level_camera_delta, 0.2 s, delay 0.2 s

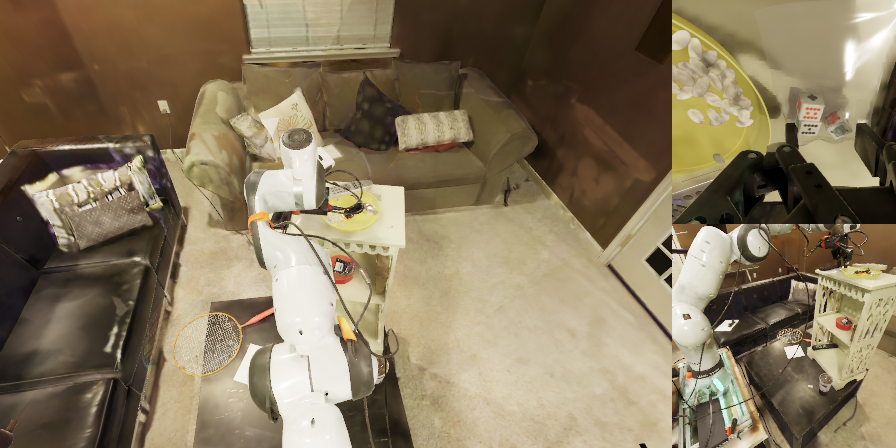R -84 746 828, 0 92 40, -100 -3 7, 47. Camera 1512, 0 71 70, 100 -1 0

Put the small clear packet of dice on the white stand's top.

R500478487499500500501
